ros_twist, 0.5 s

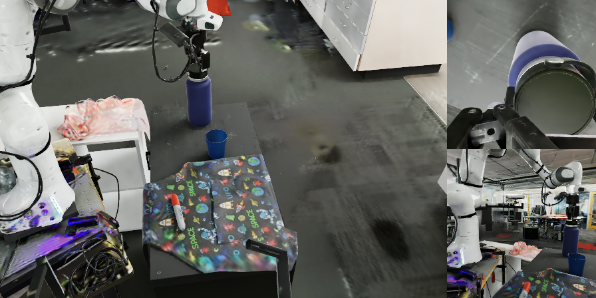R 587 146 221, -1 0 -100, -1 100 0, 70. Camera 32 -977 952, 38 65 -66, 86 -51 -1

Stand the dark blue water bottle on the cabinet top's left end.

twist: {linear: {x: 0.000, y: 0.000, z: 0.001}, angular: {x: 0.00, y: 0.00, z: 0.00}}
gripper: {position: 0.030}
